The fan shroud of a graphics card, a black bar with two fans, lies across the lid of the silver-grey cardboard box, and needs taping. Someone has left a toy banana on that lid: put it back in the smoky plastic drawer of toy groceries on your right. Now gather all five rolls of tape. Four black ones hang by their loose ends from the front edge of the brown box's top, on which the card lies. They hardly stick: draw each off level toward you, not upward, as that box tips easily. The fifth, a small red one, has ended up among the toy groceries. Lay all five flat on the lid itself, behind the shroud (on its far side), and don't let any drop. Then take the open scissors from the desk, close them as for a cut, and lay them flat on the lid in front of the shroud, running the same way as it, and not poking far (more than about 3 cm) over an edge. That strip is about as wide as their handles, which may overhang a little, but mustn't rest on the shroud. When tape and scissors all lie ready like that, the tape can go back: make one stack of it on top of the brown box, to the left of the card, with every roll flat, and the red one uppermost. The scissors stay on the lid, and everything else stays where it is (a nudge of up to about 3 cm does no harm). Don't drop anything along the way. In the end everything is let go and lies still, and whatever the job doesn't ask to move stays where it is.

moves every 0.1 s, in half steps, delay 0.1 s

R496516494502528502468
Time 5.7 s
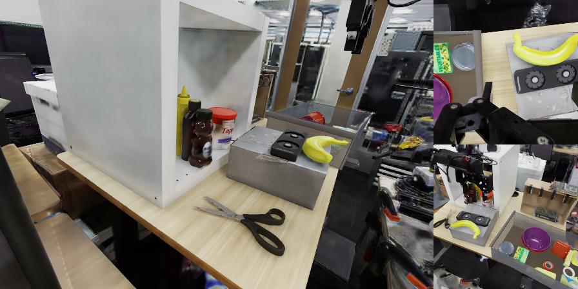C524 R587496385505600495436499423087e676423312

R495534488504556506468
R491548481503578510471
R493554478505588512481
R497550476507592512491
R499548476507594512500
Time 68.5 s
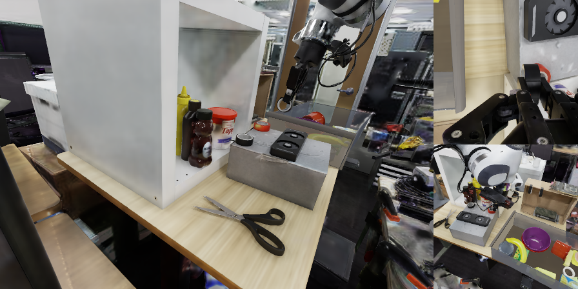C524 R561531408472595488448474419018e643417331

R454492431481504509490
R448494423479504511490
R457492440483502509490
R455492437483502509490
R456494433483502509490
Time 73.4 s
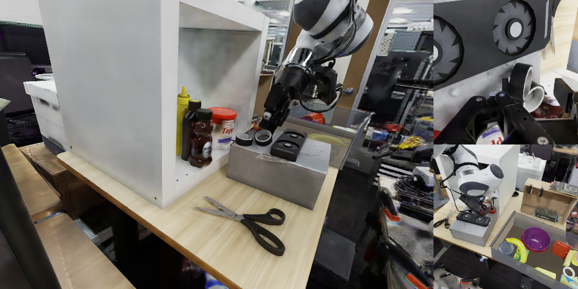C524 R540545373459582460453443432058e635418337

R504502496500500500512
R504502496
hold
hold
hold
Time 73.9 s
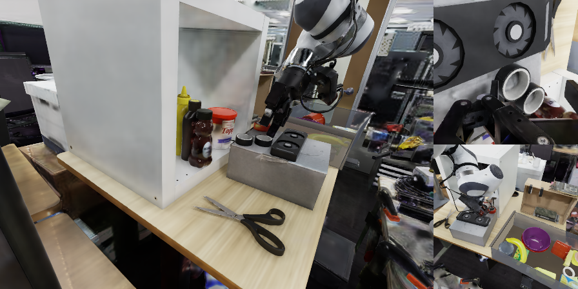C524 R540545373459582459453443432075e636418337

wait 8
R508472502
R518446501
R538424530508502496500
R561414556512504493500
R577432592523508487500
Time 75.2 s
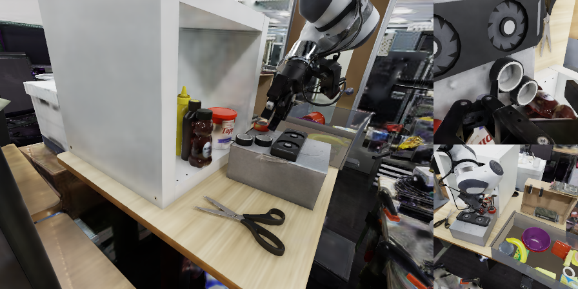C524 R541540375458582462453445431075e639418334

R584454613527512483500
R583476625531514482500
R579490631533514482500
R574496638535514480500
R572498640535514480500
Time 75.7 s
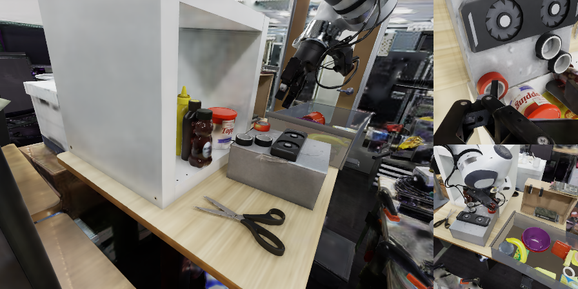C524 R554531396462591482445462426075e645417327

R566494644535514482500
R558490647535512486500
R541486653535508492500
R527484658534506496500
R509484663532500504500
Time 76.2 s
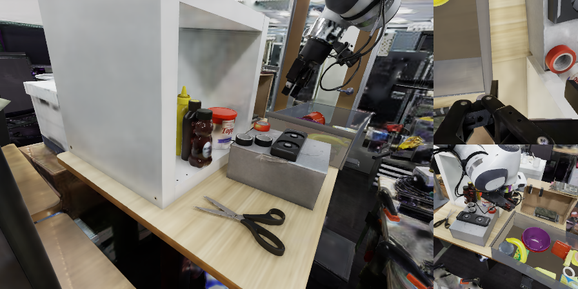C524 R565529421468594507437484424075e645417329

R495484666530494508500
R478484669527486514500
R464484668525482519500
R452484670525480523500
R448484669525478523500
